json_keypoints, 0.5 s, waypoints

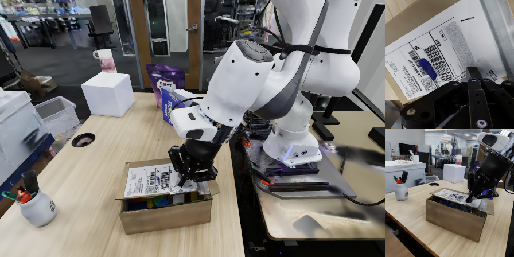R 394 281 133, 36 5 -93, -87 39 -32, 0. Camera 370 591 537, 0 -80 -60, -100 0 0
{"arm": {"points": [350.7, 275.6, 244.9, 403.0, 277.6, 136.5, 385.7, 285.3, 130.1]}}

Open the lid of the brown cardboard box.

{"arm": {"points": [318.4, 290.4, 270.8, 372.6, 282.4, 163.6, 354.2, 286.5, 155.9]}}
